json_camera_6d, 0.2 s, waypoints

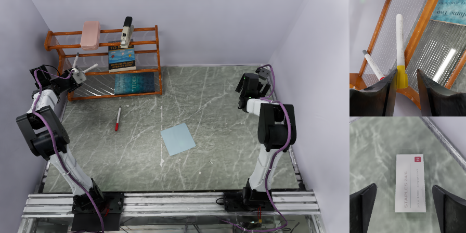R 393 -136 1096, 48 -45 75, 84 47 -26, 83. L -449 -186 1014, 50 -51 70, 45 84 29, 32. Camera 952, 1 -50 -86
{"right": {"position": [0.393, -0.136, 1.096], "rotation": [0.238, -0.762, -0.603, 0.842, 0.471, -0.262], "gripper": 0.083}, "left": {"position": [-0.449, -0.186, 1.014], "rotation": [0.740, -0.175, -0.650, 0.452, 0.845, 0.287], "gripper": 0.032}}

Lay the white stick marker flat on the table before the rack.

{"right": {"position": [0.393, -0.136, 1.096], "rotation": [0.238, -0.762, -0.603, 0.843, 0.470, -0.262], "gripper": 0.083}, "left": {"position": [-0.457, -0.194, 1.012], "rotation": [0.754, -0.185, -0.630, 0.464, 0.829, 0.312], "gripper": 0.033}}
